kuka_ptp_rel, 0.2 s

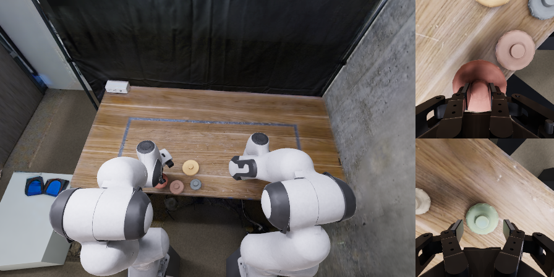R joints -8 2 15 -154 -1 155 108, 413 -203 79, 0 0 -100, -56 83 0, 58. L joints 12 -8 -14 -165 -5 157 7, 349 245 82, 0 0 -100, -75 -66 0, 26. Camera -87 7 1215, 52 0 -86, 4 -100 2

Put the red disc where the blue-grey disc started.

R: PTP_REL {A1 0.35, A2 2.71, A3 -0.62, A4 0.47, A5 -1.96, A6 2.08, A7 5.53}
R: GRIP(58.0)
L: PTP_REL {A1 0.94, A2 3.32, A3 -0.19, A4 0.10, A5 1.89, A6 3.20, A7 -1.11}
L: GRIP(0.0)
